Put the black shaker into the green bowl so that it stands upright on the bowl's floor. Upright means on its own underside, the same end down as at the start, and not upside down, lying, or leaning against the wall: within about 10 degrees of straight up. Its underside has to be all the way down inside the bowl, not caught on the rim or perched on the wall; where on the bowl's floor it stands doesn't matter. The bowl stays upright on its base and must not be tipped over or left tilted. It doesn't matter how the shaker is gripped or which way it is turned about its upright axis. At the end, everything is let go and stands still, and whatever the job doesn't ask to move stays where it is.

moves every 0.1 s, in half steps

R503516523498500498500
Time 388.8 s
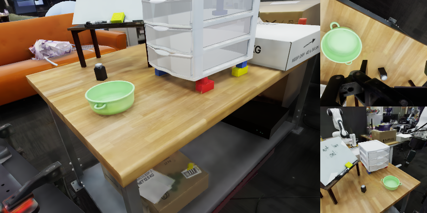C529 R423501385487595527408478533088e377407266

R505532545496500497500
R506548570494500497500
R508558586492500497500
R508562596490500497500
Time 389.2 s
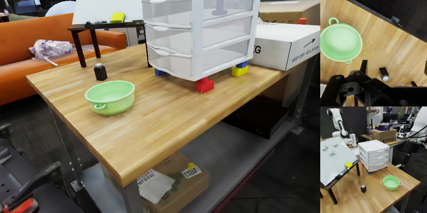C529 R424507391490596526407482532088e381403274

R508546580492500499500
R510546584492500499500
R511544589494502499500
R510548596494502499500
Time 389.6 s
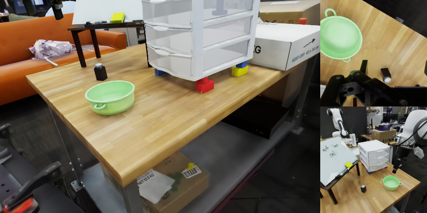C529 R425513400491597522407484532088e386399287

R507540580
R506544582496502499500
R510546586496502499500
R508550594494502497500
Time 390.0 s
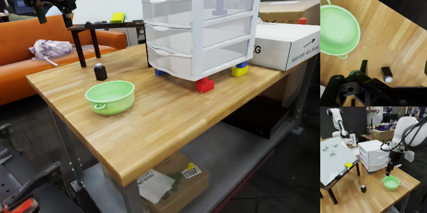C529 R425521410492598519406486532088e391399303

R508542580
R510546582494500497500
R514550585495500495500
R515552593495500493500
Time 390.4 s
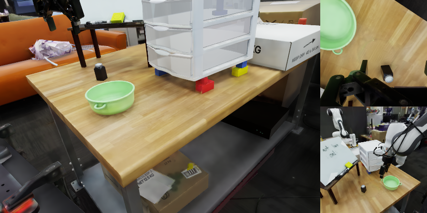C529 R426528420493598517406488532088e396400316

R513542579495500495500
R512546581495500495500
R514548585495500495500
R515554593495500493500
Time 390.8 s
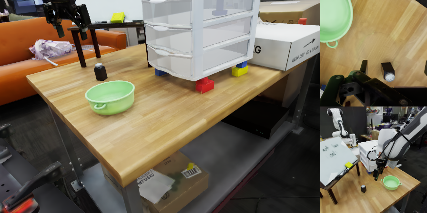C529 R427533428495599514406490532088e399404327

R513544579497502495500
R512548583495502495500
R514550585495500495500
R517552593495500493500
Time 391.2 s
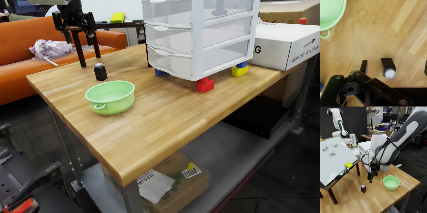C529 R427541439497599512406493532088e402410339

R515544577495500495500
R515546577493500495500
R517546577493500495500
R517544575491500495500
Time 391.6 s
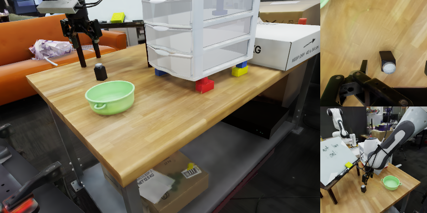C529 R428547448498599510405495532088e404416348

R516542569491502495500
R515530551493502495500
R516524545493500495500
R515518539493500495500
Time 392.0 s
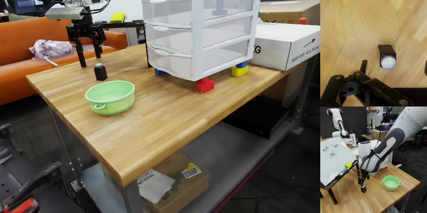C529 R429553456499600508405497532088e405423356

R515514535495500495500
R513512532495502495500
R512512528495502495500
R512512526495502495500
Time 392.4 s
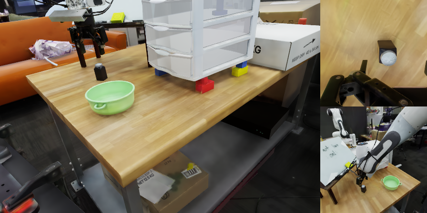C529 R429556460500600507405498532088e405426359

R511510524495500495500
R511510522495500495500
R511508520495500495500
R512504516494502497500
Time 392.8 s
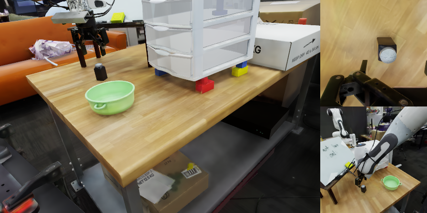C529 R429557462500600507405498532088e405428361

R510502512494502497500
R511498508
R509498505
R510496503
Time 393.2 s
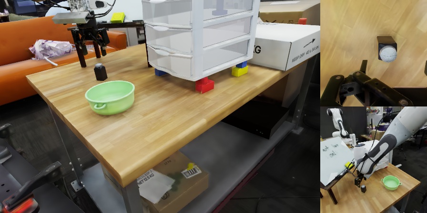C529 R430558463500600506405498532088e405430362

R508496503
R508498503
R504500503
hold
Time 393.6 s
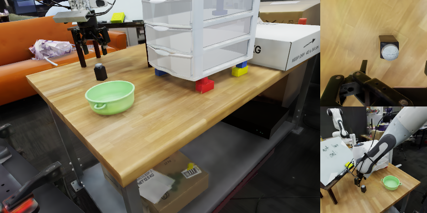C529 R431557464502600505405500533088e405430362

hold
hold
hold
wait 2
R500518500500500500495
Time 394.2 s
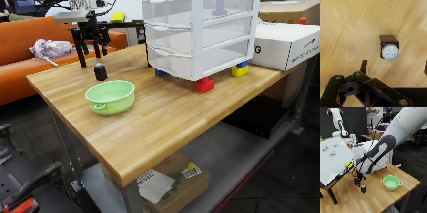C529 R431558464502600504405500533087e405431363

R500540498500500500495
R500558500500500500492
R501566504502500500495
R503562510
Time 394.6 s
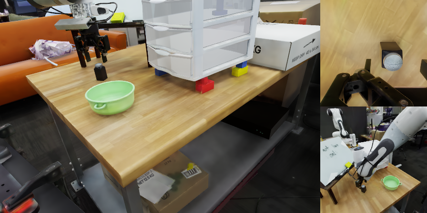C529 R430565462501600502405501533078e405434365

R504552513506500499500
R504540515506500499495
R504530515506500499495
R504524515506500499500
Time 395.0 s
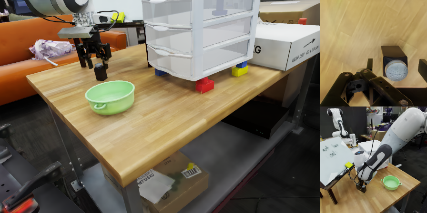C529 R430571462502600502405501533073e406437367

R502522512506500499500
R502518512506500499500
R503518510506500499495
R502520512506500499495
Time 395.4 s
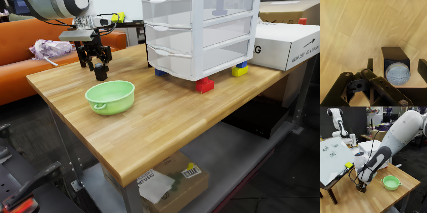C529 R430574462502600502405501533070e406439368

R503514510
R503510510
R503506510
R503502510506500499460
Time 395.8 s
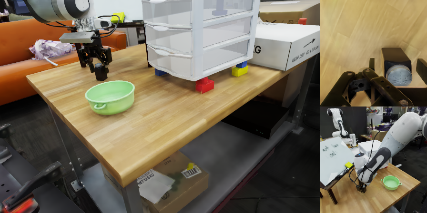C529 R431575463502600503405501533066e406440369

R503502510506500499460
R501502506504500501460
R500502502502500500460
R500502500500500500460
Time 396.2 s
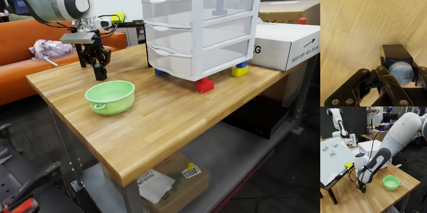C529 R431575464502600505405501533037e406440369

R500500500500500500463
R500500500500500500464
R500500500500500500464
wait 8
R500476498
R500452498
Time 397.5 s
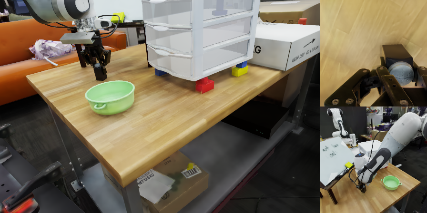C529 R431575464502600505405501532036e406440369

R505410482
R509374465
R514376433
R518394404495498503490
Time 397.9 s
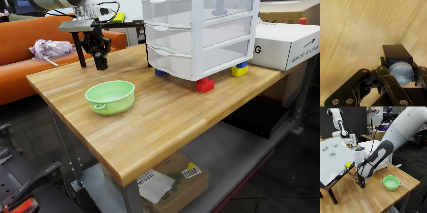C529 R434562464504600507406501533036e406433364

R519418386493498505490
R521448374493496505490
R521468372495496505490
R519478373497496504490
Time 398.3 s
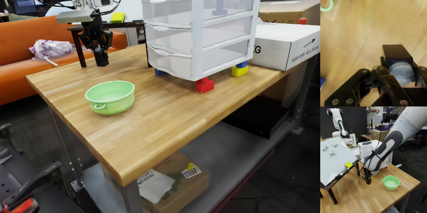C529 R440556450504600505406502533036e407423356

R520484378
R520484380
R519484382
R519482384
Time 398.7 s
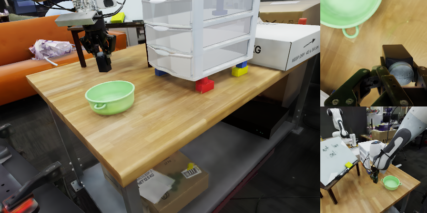C529 R446557435504600504406502533036e408418349

R519482386
R519482387
R519482387
R516484393
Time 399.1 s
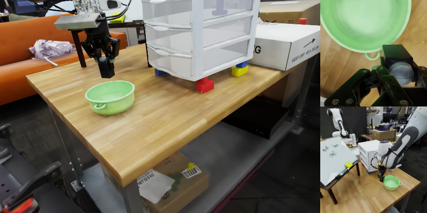C529 R451558421504600504406502533036e409414343

R512484405
R508482418
R498482443
R495482453
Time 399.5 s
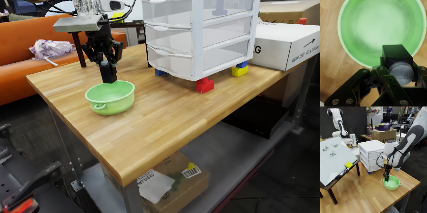C529 R455558411503600504406502533036e410411339

R494482459
R496484459
R498484461
R499484464
